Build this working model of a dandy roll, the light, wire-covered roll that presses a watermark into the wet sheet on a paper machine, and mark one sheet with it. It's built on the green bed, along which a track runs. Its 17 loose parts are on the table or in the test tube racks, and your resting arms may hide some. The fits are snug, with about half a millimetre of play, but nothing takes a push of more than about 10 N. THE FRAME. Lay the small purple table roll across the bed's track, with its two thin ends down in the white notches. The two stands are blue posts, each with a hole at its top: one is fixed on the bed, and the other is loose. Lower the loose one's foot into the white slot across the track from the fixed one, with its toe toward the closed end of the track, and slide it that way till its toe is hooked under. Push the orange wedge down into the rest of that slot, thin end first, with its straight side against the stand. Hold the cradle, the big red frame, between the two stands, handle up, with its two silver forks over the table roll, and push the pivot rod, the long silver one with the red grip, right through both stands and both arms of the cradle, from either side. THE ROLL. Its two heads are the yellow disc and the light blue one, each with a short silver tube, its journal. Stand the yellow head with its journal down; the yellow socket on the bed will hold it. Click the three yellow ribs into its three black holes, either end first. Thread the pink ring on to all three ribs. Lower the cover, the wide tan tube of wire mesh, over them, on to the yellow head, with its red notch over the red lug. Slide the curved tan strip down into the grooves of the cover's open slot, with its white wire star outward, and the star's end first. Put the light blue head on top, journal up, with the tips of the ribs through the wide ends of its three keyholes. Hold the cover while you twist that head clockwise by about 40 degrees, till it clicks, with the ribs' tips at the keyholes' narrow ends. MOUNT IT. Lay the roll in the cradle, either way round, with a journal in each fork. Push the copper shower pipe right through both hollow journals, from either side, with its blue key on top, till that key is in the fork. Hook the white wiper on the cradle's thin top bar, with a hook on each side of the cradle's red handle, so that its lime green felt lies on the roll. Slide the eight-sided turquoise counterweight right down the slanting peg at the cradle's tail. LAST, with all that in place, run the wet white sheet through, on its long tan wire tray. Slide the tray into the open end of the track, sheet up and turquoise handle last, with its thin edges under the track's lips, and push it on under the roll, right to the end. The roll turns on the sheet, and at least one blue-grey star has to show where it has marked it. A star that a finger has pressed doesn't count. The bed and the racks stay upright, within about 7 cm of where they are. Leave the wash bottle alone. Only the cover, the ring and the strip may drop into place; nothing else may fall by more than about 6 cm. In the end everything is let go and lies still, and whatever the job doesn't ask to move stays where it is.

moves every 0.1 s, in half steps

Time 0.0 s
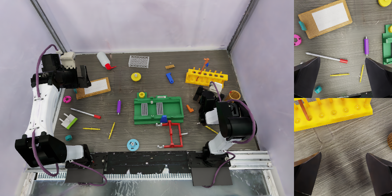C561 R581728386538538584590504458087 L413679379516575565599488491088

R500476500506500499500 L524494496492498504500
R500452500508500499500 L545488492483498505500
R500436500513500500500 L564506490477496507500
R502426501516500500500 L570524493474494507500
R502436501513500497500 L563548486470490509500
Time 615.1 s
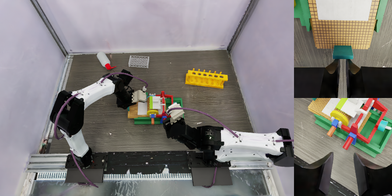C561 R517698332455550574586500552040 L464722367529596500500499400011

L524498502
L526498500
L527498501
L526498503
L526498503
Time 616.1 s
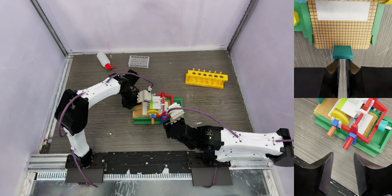C561 R517698332455550574586500552040 L471722366530595499500499400011

L525498505
L525498505
L525498505
L526500503
L523500503
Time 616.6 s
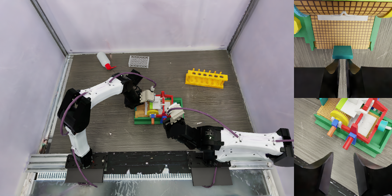C561 R517698332455550574586500552040 L475722366530595499500499400011

L523500503
L523498503
L525498505
L525498505
L525498505
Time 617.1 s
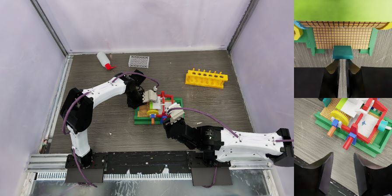C561 R517698332455550574586500552040 L478722366530595499500499400011

L523500503
L522498502
L522500502
L523500503
L523500503
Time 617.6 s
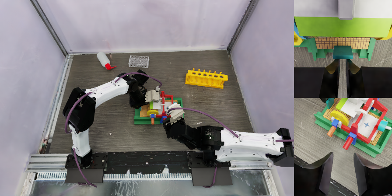C561 R517698332455550574586500552040 L482722367530595499500499400011

L522500502
L517500501
L516500503
L516500503
L516500503
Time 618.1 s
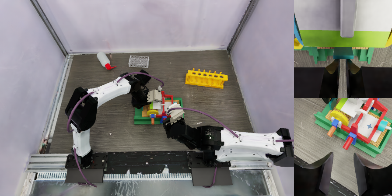C561 R517698332455550574586500552040 L484722367530595499500499400011

L513500500
L510500500
L507500501
L507500501
L507500501
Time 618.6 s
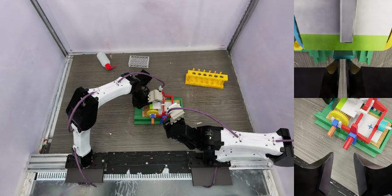C561 R517698332455550574586500552040 L485722367530595499500499400011

L506500502
hold
hold
hold
hold
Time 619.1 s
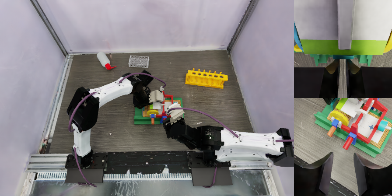C561 R517698332455550574586500552040 L485722367529596500500500400011

L502498501
L503498500
L504498501
L506500499
L508500499
L508500499
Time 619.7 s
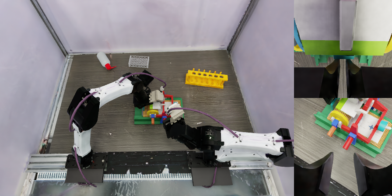C561 R517698332455550574586500552040 L485722367528596500500500400011

L508500499
L508500499
L508500499
L508500499
L508500499
L508500499
L508498499
L508500499
L507500501
L508500499
L507500501
L500500500500500500500
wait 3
L490498500
L480494499
L459478500500500500519
L438460501500500500519
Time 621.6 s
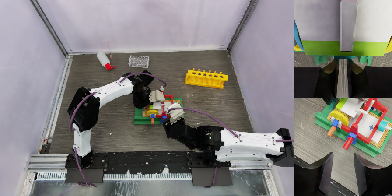C561 R517698332455550574586500552040 L485722367528596500500500400022

L410430499500500500540
L384400496500500503532
L370380492499500504540
L395408484498502506525
L400408481497504507516
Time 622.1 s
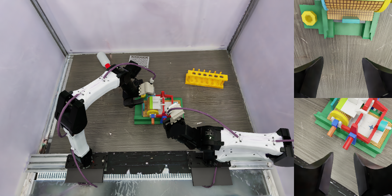C561 R517698332455550574586500552040 L473708370531595503502503400077

L424440477494504508500
L435458476492504509500
L448470478495502506500
L455478479497500507500
L460478483
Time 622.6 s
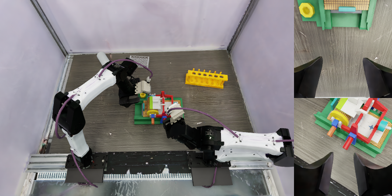C561 R517698332455550574586500552040 L470704369529596500500501400079

L460478486
L463480488
L472488490
L482500493
L491508495
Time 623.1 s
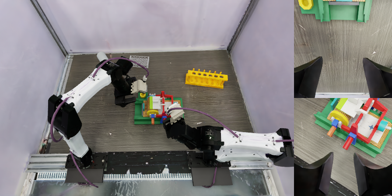C561 R517698332455550574586500552040 L465700367529596501500501400079

L496510499
L497510500
L499510502
L499510502
L502508501
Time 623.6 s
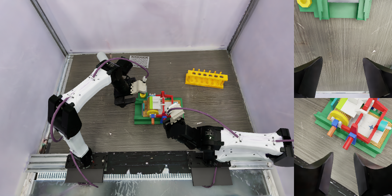C561 R517698332455550574586500552040 L465700367527596501500501400079

L502506501
L503506503
L503506503
L503506503
L503504503
L503504503
L503504503
L503502503
hold
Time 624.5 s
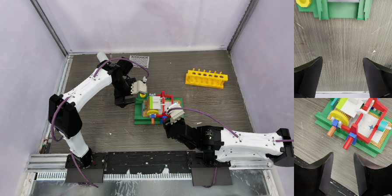C561 R517698332455550574586500552040 L465701367527596500500500400079

hold
hold
hold
hold
hold
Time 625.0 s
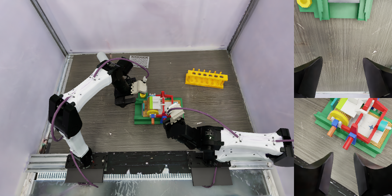C561 R517698332455550574586500552040 L465701367527596500500501400079

hold
hold
hold
hold
hold
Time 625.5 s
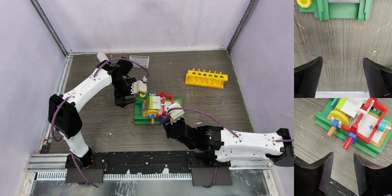C561 R517698332455550574586500552040 L465701367527596500500501400079

hold
hold
hold
hold
hold
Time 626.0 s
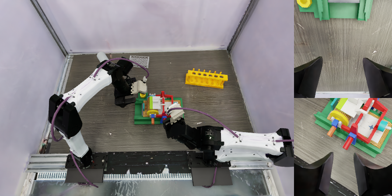C561 R517698332455550574586500552040 L465701367527596500500501400079

done
